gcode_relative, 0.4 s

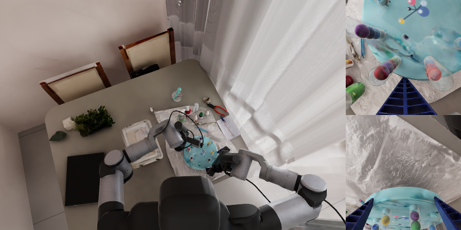R 297 -198 72, 20 24 -95, -77 64 -1, 103. L 404 -57 73, 7 -31 -95, -92 35 -18, 2. Camera 69 1 1330, 37 0 -93, -4 -100 -2

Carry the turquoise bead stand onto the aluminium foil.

T1 G91 G1 X-1.5 Y-0.5 Z-14.1 A0.0 B-0.1 C-1.6 S103.4
T2 G91 G1 X1.8 Y-4.6 Z-14.4 A-0.3 B0.0 C-1.2 S3.0
